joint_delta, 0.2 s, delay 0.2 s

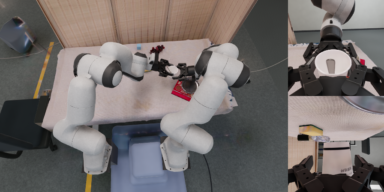R joints -33 34 4 -116 61 96 -17, 509 -284 125, 11 95 -28, -99 11 0, 85. L joints -23 37 -9 -105 -95 121 96, 503 -268 168, -13 -95 -27, -99 13 0, 68. Camera -193 -47 1116, 46 -1 -89, -3 -100 0

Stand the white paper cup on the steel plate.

R510470502465512525502501 L500500500500500500500499
